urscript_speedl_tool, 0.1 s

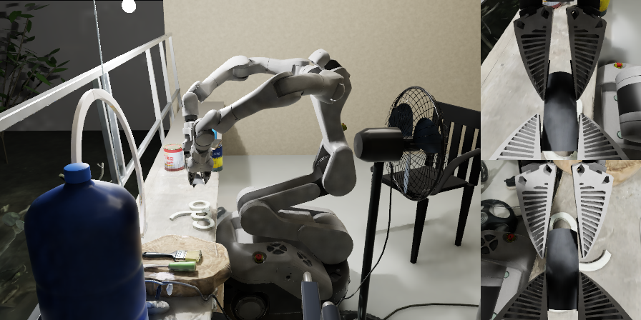R -192 715 1753, 10 91 -41, -97 0 -24, 42. L -181 719 1704, -14 83 54, 97 0 24, 53. Camera 877, 0 34 94, 100 0 0

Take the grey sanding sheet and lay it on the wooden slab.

speedl(in_tool([0.000, 0.000, 0.000, 0.00, 0.00, 0.00]), a=5) # right
rq_move(175) # right
speedl(in_tool([0.000, 0.000, 0.000, 0.00, 0.00, 0.00]), a=5) # left
rq_move(158) # left
